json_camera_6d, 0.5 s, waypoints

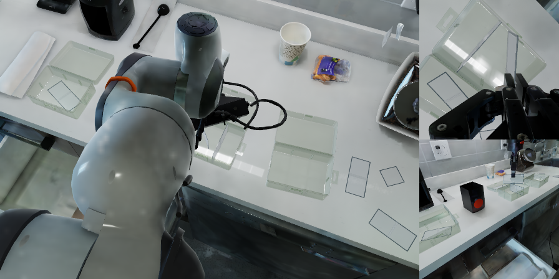R -22 -44 953, 0 44 90, -95 29 -14, 5. Camera 962, 0 -45 -89
{"arm": {"position": [-0.022, -0.044, 0.953], "rotation": [0.316, 0.850, -0.422, -0.949, 0.285, -0.136], "gripper": 0.005}}

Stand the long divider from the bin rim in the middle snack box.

{"arm": {"position": [-0.020, -0.048, 0.974], "rotation": [0.321, 0.843, -0.431, -0.947, 0.286, -0.146], "gripper": 0.000}}
